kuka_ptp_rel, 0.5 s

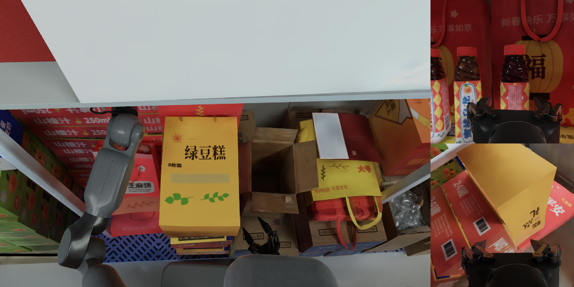R joints -43 33 -69 100 -21 -1 68, 336 -78 -170, 81 58 12, 23 -50 84, 89. L joints 19 -55 -7 -84 -42 24 -29, 787 369 136, 98 22 0, 22 -98 -1, 89. Camera 33 57 1077, 43 0 -90, 4 -100 2

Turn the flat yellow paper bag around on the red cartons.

R: PTP_REL {A1 -3.85, A2 9.98, A3 4.30, A4 -8.09, A5 -4.43, A6 3.72, A7 8.03}
L: GRIP(89.3)
